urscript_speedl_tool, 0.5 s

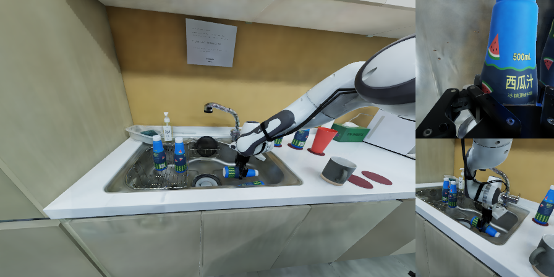R 220 517 570, -5 100 -1, 10 -1 -99, 70. Camera 379, 2 43 90, 100 -5 0

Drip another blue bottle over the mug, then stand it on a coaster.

speedl(in_tool([0.026, 0.031, -0.196, -0.14, -0.06, 0.34]), a=5)
rq_move(167)
